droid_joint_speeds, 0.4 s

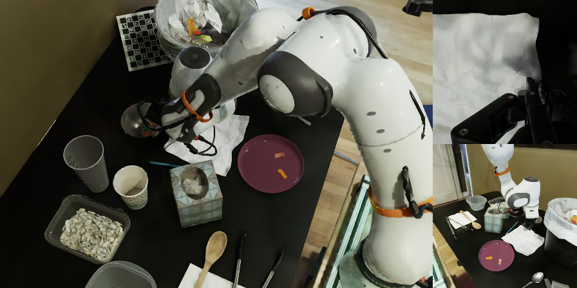R joints -20 43 2 -113 6 169 65, 618 -197 35, 22 -3 -97, 98 0 22, 8. Camera 186 428 1164, 23 -47 -85, -90 -44 0

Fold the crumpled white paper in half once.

[0.04, -0.44, -0.11, -0.34, -0.03, -0.26, -0.13, 1.00]
